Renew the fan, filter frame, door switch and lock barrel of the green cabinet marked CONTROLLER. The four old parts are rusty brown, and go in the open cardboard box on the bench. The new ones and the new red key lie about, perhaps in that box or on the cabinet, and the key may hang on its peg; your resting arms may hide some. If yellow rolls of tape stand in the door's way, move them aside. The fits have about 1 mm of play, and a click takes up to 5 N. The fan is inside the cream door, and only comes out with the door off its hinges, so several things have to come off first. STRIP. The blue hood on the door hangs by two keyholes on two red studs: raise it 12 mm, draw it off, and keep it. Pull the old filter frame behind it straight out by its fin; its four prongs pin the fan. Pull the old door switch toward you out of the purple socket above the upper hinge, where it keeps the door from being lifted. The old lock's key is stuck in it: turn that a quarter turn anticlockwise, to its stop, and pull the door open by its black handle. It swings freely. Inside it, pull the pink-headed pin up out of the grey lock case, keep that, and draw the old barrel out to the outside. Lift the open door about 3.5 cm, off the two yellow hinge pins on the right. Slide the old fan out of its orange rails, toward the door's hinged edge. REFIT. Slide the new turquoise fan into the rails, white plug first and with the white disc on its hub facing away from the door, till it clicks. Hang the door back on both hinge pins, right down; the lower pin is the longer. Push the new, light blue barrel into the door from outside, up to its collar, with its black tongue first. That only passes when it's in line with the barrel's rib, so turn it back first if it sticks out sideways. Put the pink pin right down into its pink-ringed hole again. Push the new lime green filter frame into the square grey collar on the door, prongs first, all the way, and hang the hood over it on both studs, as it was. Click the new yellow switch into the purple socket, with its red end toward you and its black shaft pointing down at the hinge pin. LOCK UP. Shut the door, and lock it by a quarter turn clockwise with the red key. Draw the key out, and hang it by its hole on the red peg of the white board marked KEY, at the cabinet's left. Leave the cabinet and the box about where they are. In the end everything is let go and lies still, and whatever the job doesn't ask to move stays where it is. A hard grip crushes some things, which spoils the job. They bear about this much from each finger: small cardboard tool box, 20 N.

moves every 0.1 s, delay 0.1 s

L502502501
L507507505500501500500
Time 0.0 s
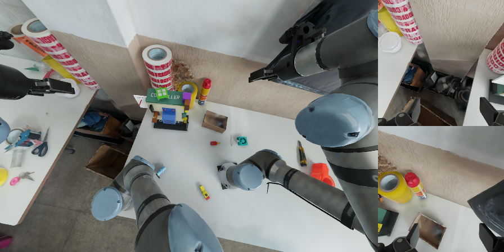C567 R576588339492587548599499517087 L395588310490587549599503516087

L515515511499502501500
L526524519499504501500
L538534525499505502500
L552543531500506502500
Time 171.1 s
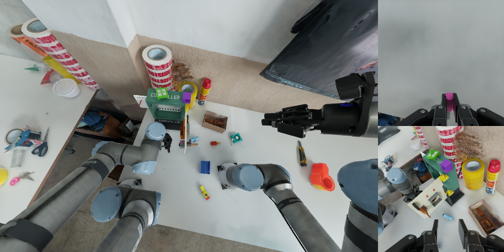C567 R564580289436570531564527572033 L449683280470595495518500402013

L500502498
L500501499
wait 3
L500505499
L500511499
L500516499
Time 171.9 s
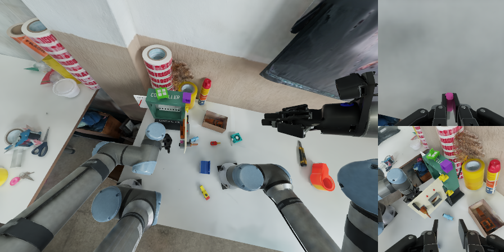C567 R564580289436570531564527572033 L449684280470595494517499402013

L500520500
L500516500
L500515501
L500512501
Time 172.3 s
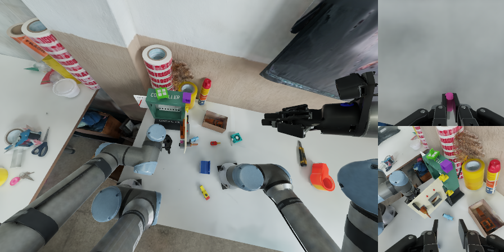C567 R564580289436570531564527572033 L449688279470595494517499402013

L500510501
L500508500
L500505500500500501516
L500503500500500501516
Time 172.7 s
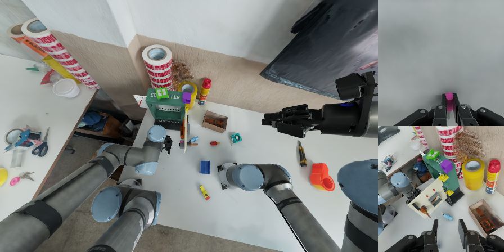C567 R564580289436570531564527572033 L449690279470595494517499402013

L500502501500500500516
L500501501501500500516
L500500501501500500511
hold
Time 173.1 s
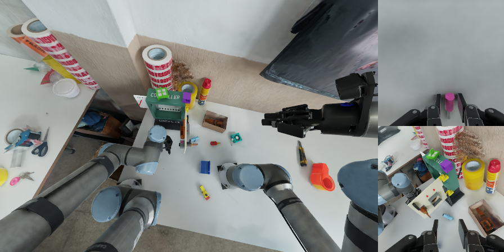C567 R564580289436570531564527572033 L449691280469595494517500401028

hold
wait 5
L501494501
L502489501
L502488502
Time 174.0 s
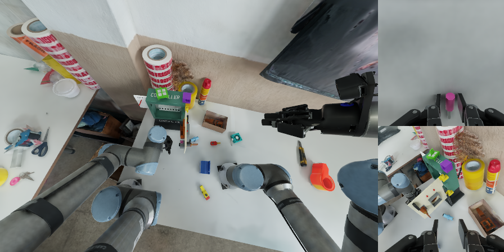C567 R564580289436570531564527572033 L449690279469595495517500402028

L503483502500499499500
L503481501
L504478501501498498500
L503481501
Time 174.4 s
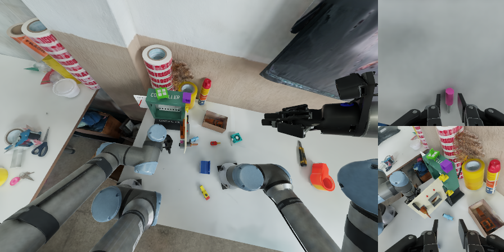C567 R564580289436570531564527572033 L449686280470595494518500402028

L504481499502495496500
L504481496502493493500
L504482496503492492500
L505481494504489489500
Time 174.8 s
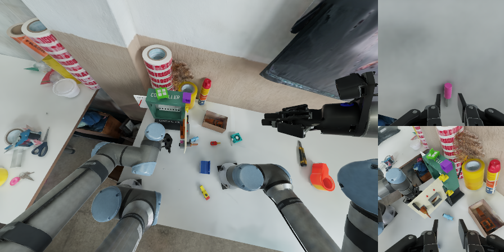C567 R564580289436570531564527572033 L450682279474596495522501402028

L506481494505487486500
L505484494505488488500
L506486494505488488500
L506487495505489489500
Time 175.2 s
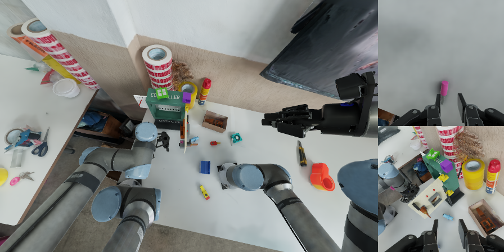C567 R564580289436570531564527572033 L451677278484599497531502405028

L505491497504492491500
L503494498503494494500
L502497499501497496500
hold
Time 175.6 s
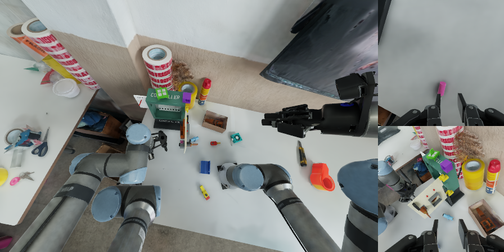C567 R564580289436570531564527572033 L453675277491600500538503407028

hold
L501499501500499499500
L503494504500497500500
L506487509500494499500
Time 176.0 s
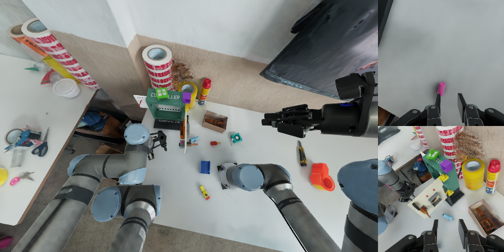C567 R564580289436570531564527572033 L453675277492600499538503408028

L510478515499490499500
L515470521498486498500
L521461526498482498500
L526454530497479498500
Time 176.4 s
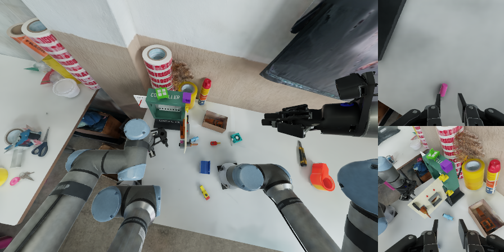C567 R564580289436570531564527572033 L455669281493600498547502412028

L531447534497476498500
L536441536496473498500
L541437537496470498500
L545434537495468499500
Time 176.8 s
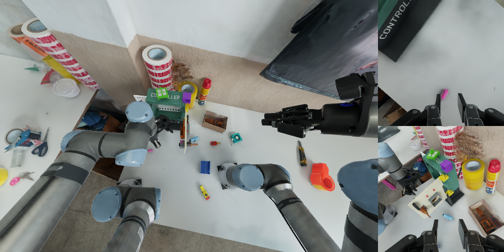C567 R564580289436570531564527572033 L463657289496600494564498423028

L549432535494467500500
L552431533493466501500
L554431530493466502500
L555432527493466502500
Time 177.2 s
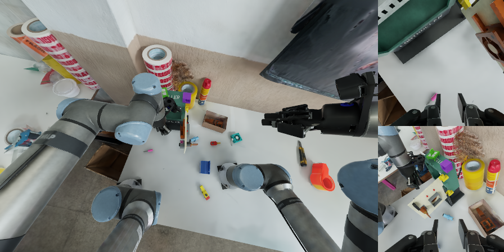C567 R564580289436570531564527572033 L474640298499599488583495444028

L555434523493467503500
L555438519493468504500
L553442515493469504500
L550447511493471505500
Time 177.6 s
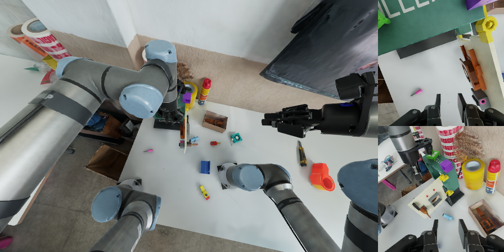C567 R564580289436570531564527572033 L487624303501598482595494469028

L546452508494473505500
L541459506494477505500
L535465504495480505500
L529473502496484504500
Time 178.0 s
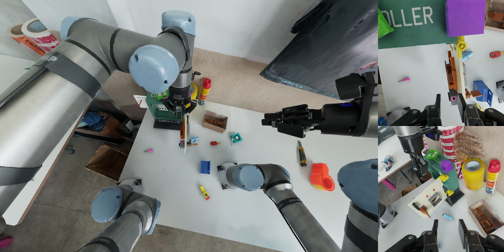C567 R564580289436570531564527572033 L497613305501597477600497491028

L521481501497489503500
L514488501498493502500
L509494501499496501500
L505497501
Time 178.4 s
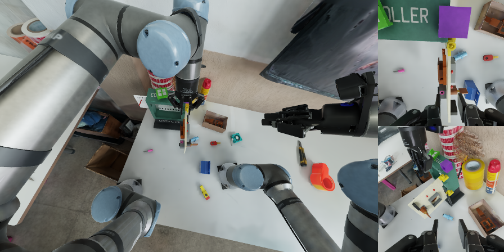C567 R564580289436570531564527572033 L502609306501597475600499500028

L503499501
L502500500
hold
hold
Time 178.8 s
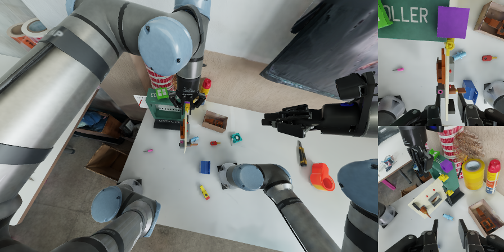C567 R564580289436570531564527572033 L502608305501597475600499501028

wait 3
L500506499
L500511498
L500513497
L499517495
L499519494
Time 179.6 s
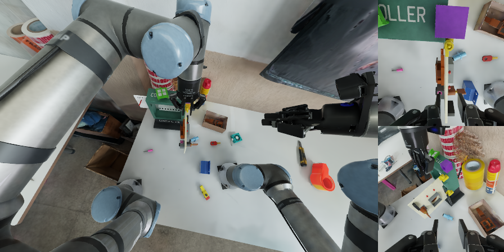C567 R564580289436570531564527572033 L503611305501597475600499501028

L499521494
L499521494
L500522494
L500522494
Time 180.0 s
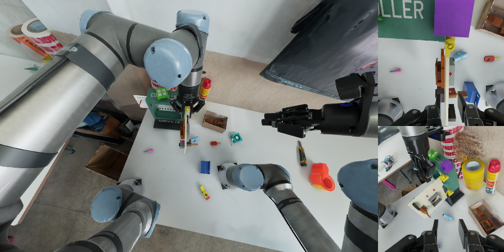C567 R564580289436570531564527572033 L503616304501597475600499501028

L500523493
L500522493500501501500
L499522493
L499521494
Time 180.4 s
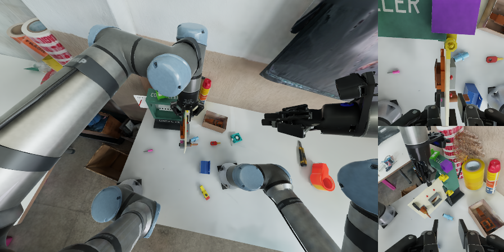C567 R564580289436570531564527572033 L503621303501597475600499501028

L499520494
L499518495
L499517495
L499513496
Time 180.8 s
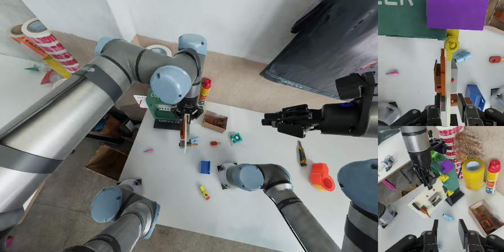C567 R564580289436570531564527572033 L503626301500597475600500500028

L499511496
L499510497
L500510497
L500510497
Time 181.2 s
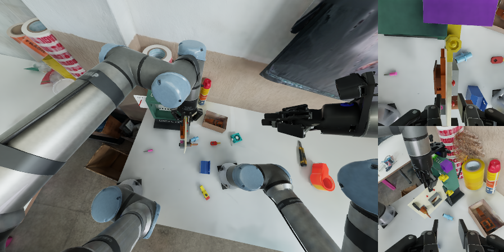C567 R564580289436570531564527572033 L503629301500597475600500500028

L500509497
L499509497
L499508497
L499507497
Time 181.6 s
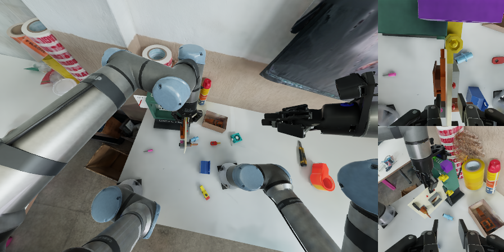C567 R564580289436570531564527572033 L503631300500597475600500500028

L499506497
L499505497
L500505498
L500504498
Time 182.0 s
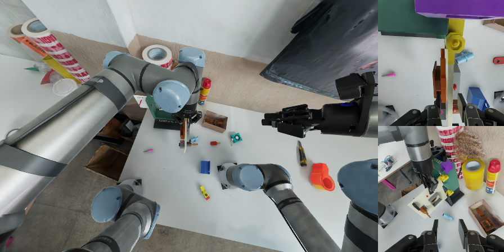C567 R564580289436570531564527572033 L503633300500597475600500500028

L500504498
L500504498
L499504498
L499504498
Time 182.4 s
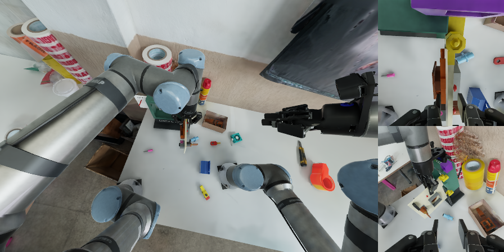C567 R564580289436570531564527572033 L503633300500597475600500500028

L499504498
L499503498
L500503498
L500503498
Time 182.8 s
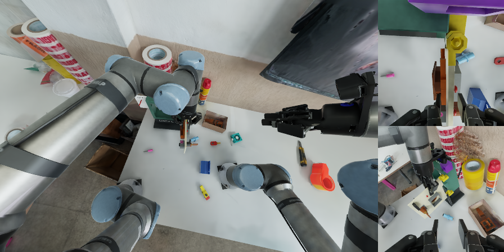C567 R564580289436570531564527572033 L503634299500597475600500500028

L500504498
L500504498
L499503498
L499502499
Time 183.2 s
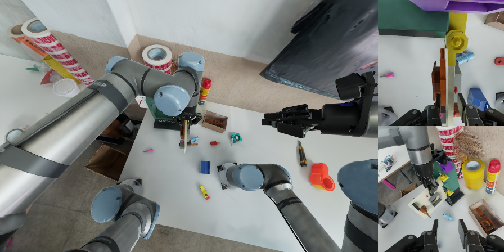C567 R564580289436570531564527572033 L503635299500597475600500500028

L499501499500500500471
L500500499500500500471
L500500499500500500471
hold
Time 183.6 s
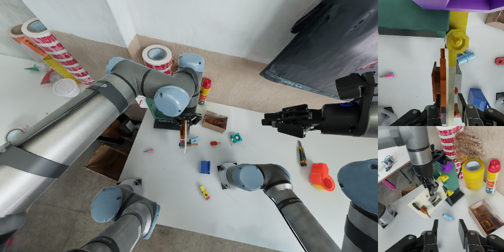C567 R564580289436570531564527572033 L503636299500597475600500500016

L500500499500500500483
L500500499500500500492
L500500499500500500492
L500500499500500500492
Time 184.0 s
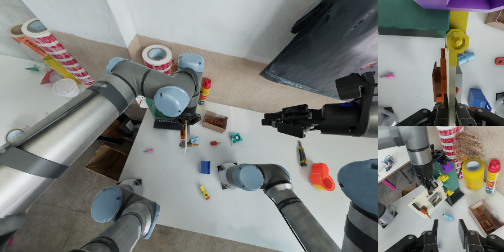C567 R564580289436570531564527572033 L503636299500597475600500500007

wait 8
R499502500
R497507501500498499500
R493514502500495497500
R488523503500491496500
R483532503500487494500
R478541504500484493500
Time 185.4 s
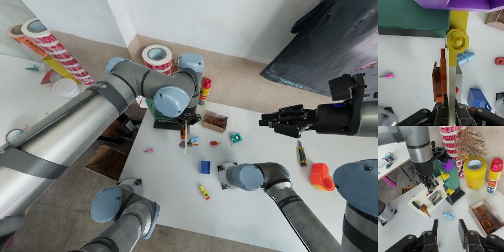C567 R562585289436572527560525576033 L503636299500597475600500500007

R472549504501481492500
R467555503502479491500
R462560502503478490500
R457563500504476490500
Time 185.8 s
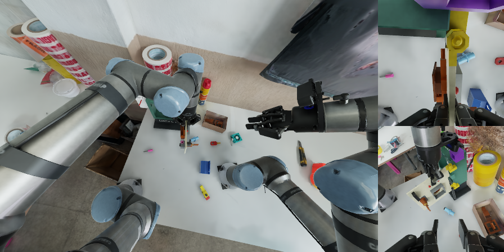C567 R556596290438576518550521584033 L503636299500597475600500500007

R454565498505476490500
R451566496507475491500
R449565493508475493500
R448563489508476494500
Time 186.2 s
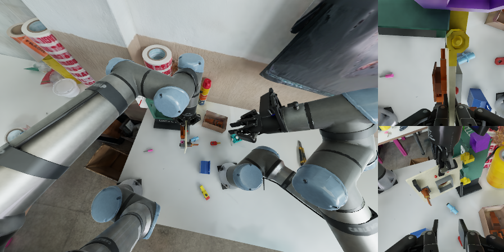C567 R543614289442581509531512594033 L503636299500597475600500500007

R448559486508477495500
R450555483508478497500
R453550481508480498500
R458544481507482499500
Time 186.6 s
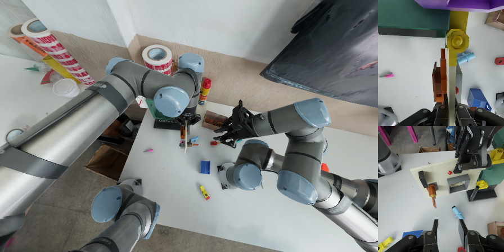C567 R532626286443582504515506599033 L503636299500597475600500500007

R463538482506484500500
R470530484505487500500
R479522487504491500500
R487514491503494500500
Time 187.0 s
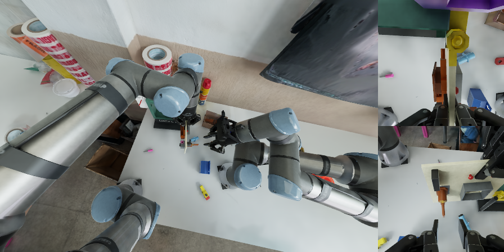C567 R524634281443582501502501600033 L503636299500597475600500500007

R492508495502497500500
R496504498
R498502499
hold
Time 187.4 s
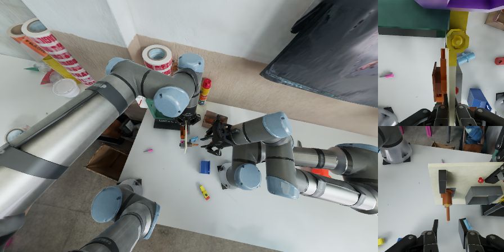C567 R522636280443582501500499600033 L503636299500597475600500500007

hold
hold
hold
hold
